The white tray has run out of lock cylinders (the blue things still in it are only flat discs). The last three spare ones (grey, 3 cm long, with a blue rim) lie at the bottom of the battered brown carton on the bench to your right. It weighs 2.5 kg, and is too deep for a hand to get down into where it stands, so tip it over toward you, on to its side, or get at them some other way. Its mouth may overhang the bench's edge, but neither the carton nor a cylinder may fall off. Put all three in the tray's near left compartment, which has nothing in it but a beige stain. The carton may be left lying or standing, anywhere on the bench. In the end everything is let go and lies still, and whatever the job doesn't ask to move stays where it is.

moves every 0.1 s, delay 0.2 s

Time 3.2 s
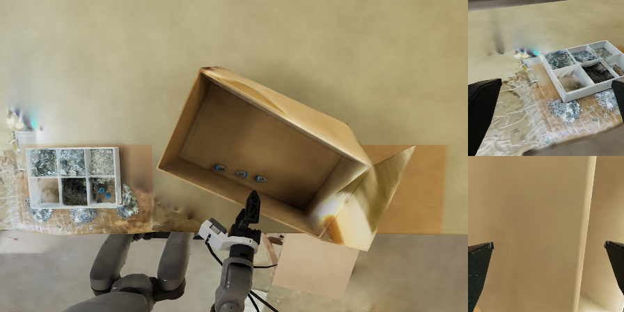C597 R499692204512570571526429566082e478670129 L335681162535528589593498464082e328695093

R501501501501501500486
hold
hold
R502500499
hold
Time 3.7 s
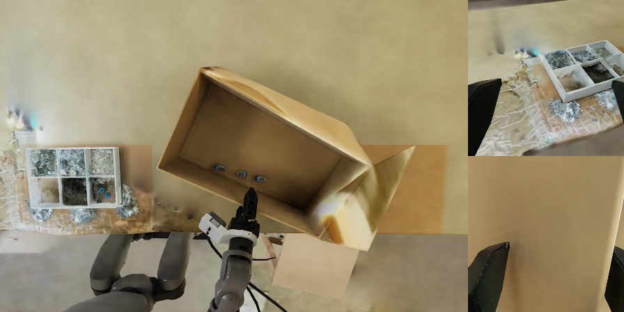C597 R499695206512569571526429565059e478670129 L335681162535528589593498464082e328695093

R499506494
R496512489
R493513484
R489512482
R488513476494499501492
R488513473493499500492
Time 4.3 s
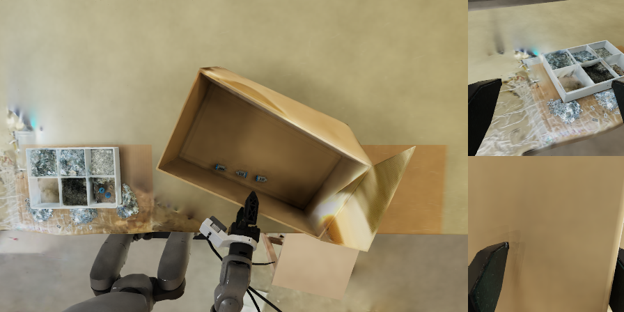C597 R499695203514564575527424560060e480671124 L335681162535528589593498464082e328695093

R486513470494496503485
R485513467494494505488
R484515465495491507483
R483517464495489509487
R483519465497488510480
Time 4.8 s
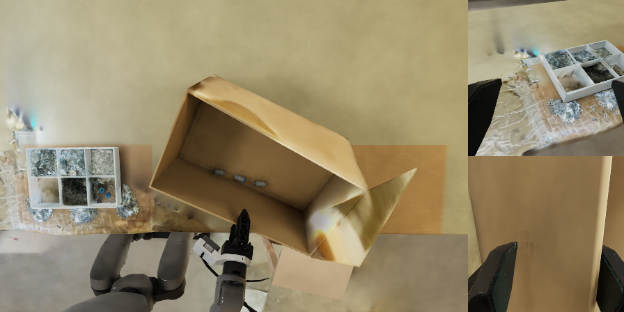C597 R494695192507562578527423558043e481673112 L335681162535528589593498464082e328695093

R484521466497488511485
R486525467498488510482
R487528468499488508488
R488532469502489505489
R488536469504490503493
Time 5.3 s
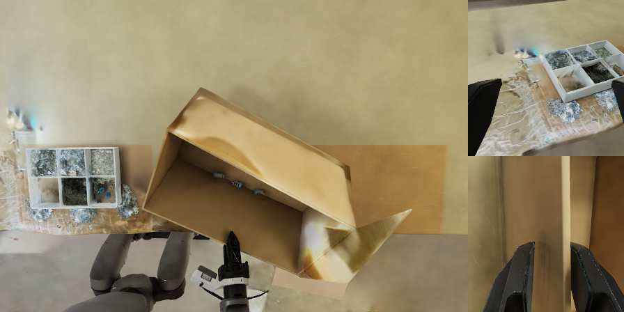C597 R487697181485554583526421556018e480678099 L335681162535528589593498464082e328695093

R488539471505493499494
R490541473505497496495
R490542476506499494500
R490542478508499493500
R489540481510498492504
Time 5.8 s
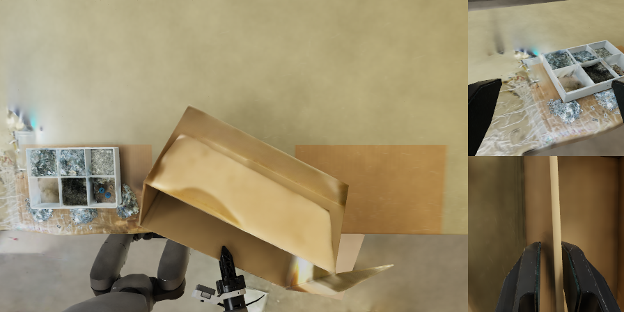C597 R484707170478542588523415546013e476687090 L335681162535528589593498464082e328695093

R486538484511496492505
R488537487510496493506
R490533489510497494500
R492520494506497495500
R492516496506497496500
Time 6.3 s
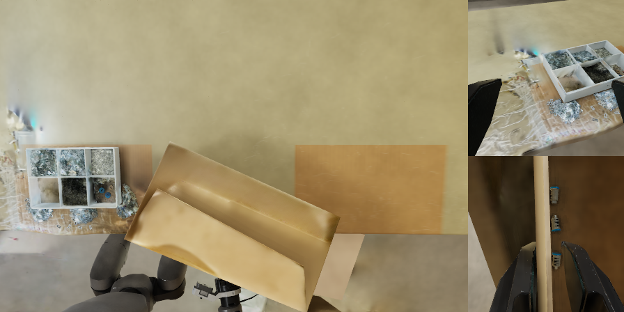C597 R482725163483529594516406532018e468703084 L335681162535528589593498464082e328695093

R493510497507496497500
R493511498508497497500
R493508498506496497504
R494504499506496498500
R494500499506496498500
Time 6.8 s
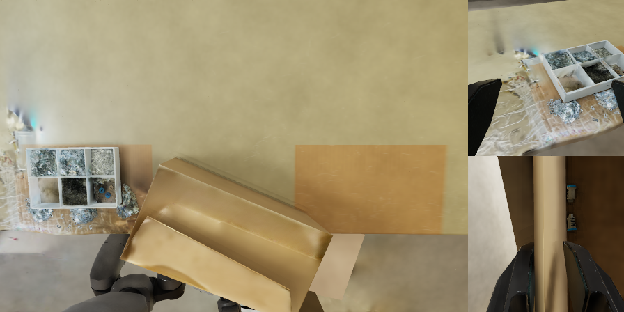C597 R481735161485524596511404526021e463712086 L335681162535528589593498464082e328695093

R494498499506497499500
R495502499504497499500
R496505499502497498500
R497508497
R497506497
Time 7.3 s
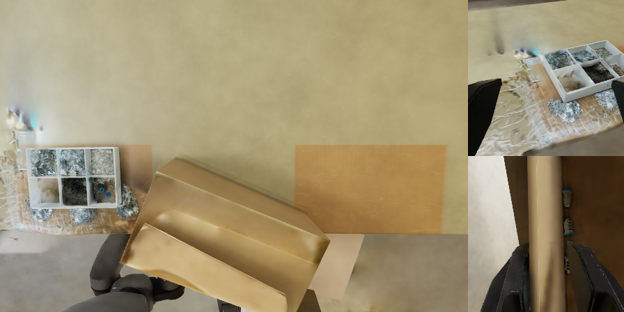C597 R480736162483516597509402518024e462716088 L335681162535528589593498464082e328695093

R498503497
R498500498
R498500498
R497499498
R497499498
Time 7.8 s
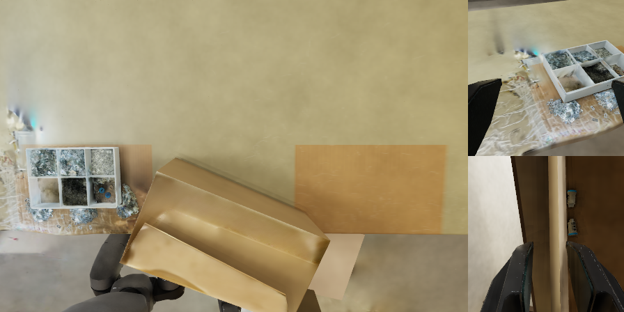C597 R480738162483516597508402518024e462717089 L335681162535528589593498464082e328695093

R498499498
hold
hold
hold
hold
hold
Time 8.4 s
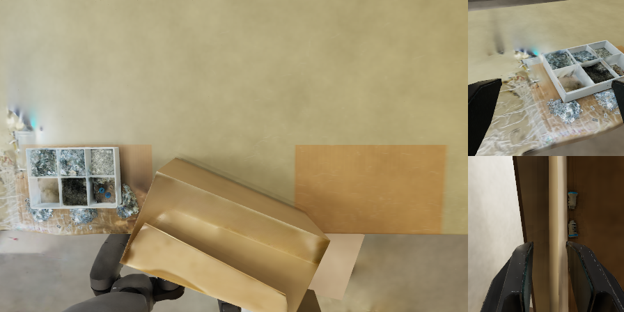C597 R480738161482517597508402519024e462716088 L335681162535528589593498464082e328695093

hold
R501498491500500500508
R503496481501500500508
R506489464501502503521
R508486453500504505517
R505480462500508512512
R501476478501510518500
R500474496501513523500
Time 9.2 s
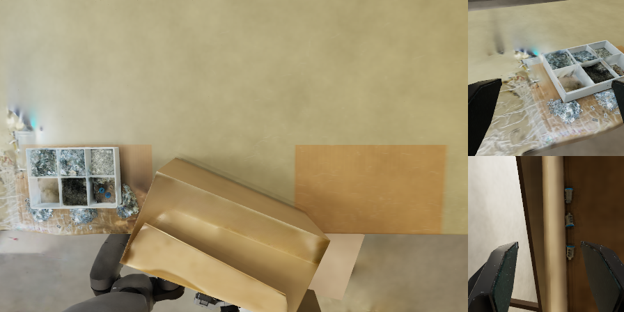C597 R481735148483518597512403520047e461710082 L335681162535528589593498464082e328695093

R501474505501514526500
R505476517501516528500
R508480523500517529500
R510487530499518530500
R511493533499518530500
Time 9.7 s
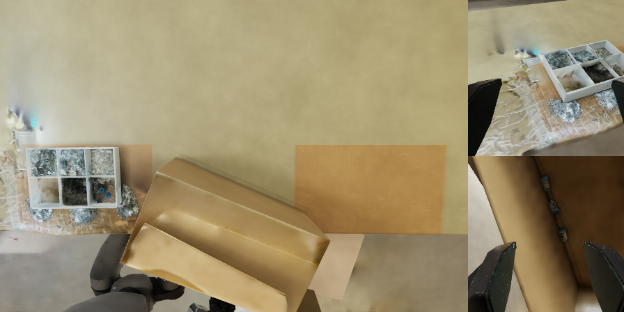C597 R481724148495515599546413515049e459699076 L335681162535528589593498464082e328695093

R510499536498519530500
R509503536497519529500
R507505536496519529500
R507507536496519528500
R506511535495520528500
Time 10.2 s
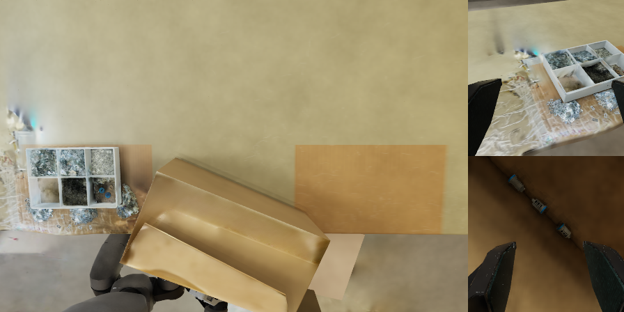C597 R484721164513517598581441500049e466696080 L335681162535528589593498464082e328695093

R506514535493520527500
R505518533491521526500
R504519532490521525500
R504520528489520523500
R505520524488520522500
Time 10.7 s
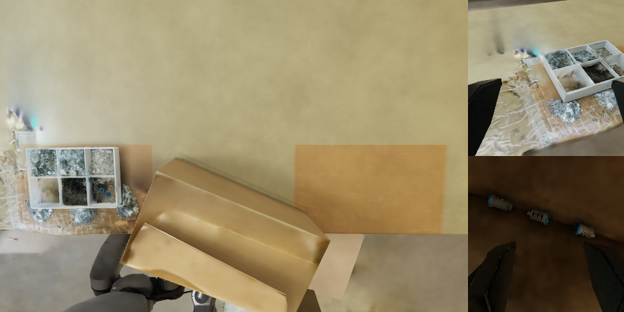C597 R485723181529530591595478477049e476703095 L335681162535528589593498464082e328695093

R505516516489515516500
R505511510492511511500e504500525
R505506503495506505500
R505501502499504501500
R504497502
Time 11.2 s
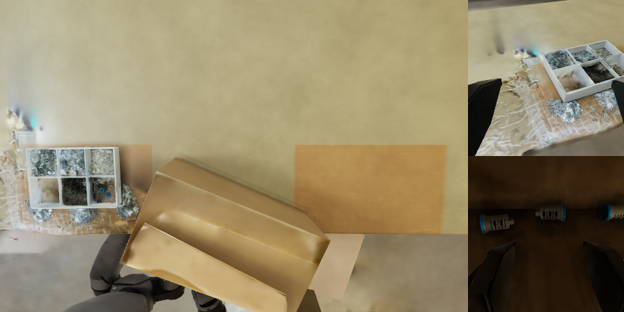C597 R485730190536552578591500458049e479708112 L335681162535528589593498464082e328695093

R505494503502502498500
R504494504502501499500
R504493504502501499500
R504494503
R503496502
